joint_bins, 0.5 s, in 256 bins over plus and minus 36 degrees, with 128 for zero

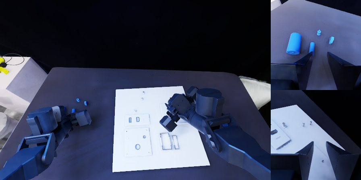R joints 13 91 48 6 -11 -35, 415 -118 106, 72 37 -59, 64 -68 36, 27. L joints 9 87 33 13 -1 -9, 373 313 50, 74 14 -66, 27 -96 10, 31. Camera 186 22 548, 55 2 -84, 1 -100 -1

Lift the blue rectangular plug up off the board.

97 171 148 143 145 210 82 128 128 128 128 128 128 92
